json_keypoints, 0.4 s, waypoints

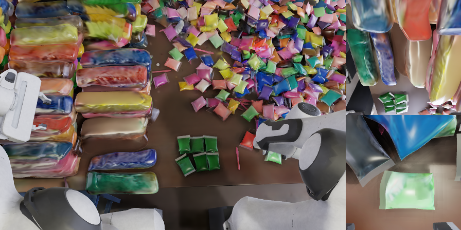R 258 -345 66, -30 8 -95, -25 -97 0, 63. L 342 450 356, 0 -55 -84, 100 -2 1, 69. Camera 47 54 1066, 37 1 -93, -2 -100 -2
{"right": {"points": [294.9, -354.9, 179.6, 268.9, -304.8, 65.9, 248.1, -385.0, 65.5]}, "left": {"points": [342.1, 516.3, 456.0, 385.9, 449.7, 355.9, 297.2, 451.1, 355.4]}}

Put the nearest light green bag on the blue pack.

{"right": {"points": [297.9, -372.5, 179.1, 270.5, -318.7, 66.1, 246.7, -405.0, 66.3]}, "left": {"points": [342.0, 516.6, 455.9, 386.1, 450.0, 355.8, 296.8, 451.4, 355.4]}}
